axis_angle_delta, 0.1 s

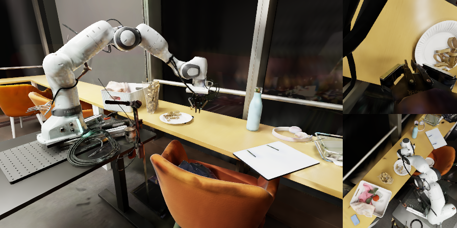R 670 -332 72, 0 1 -100, -37 93 1, 19. Camera -306 -961 466, 70 62 -34, 66 -75 -1

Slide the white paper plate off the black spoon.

position: 0.0 0.3 -3.7; rotation: -0.13 0.01 -0.99 5.7; gripper: 1.8
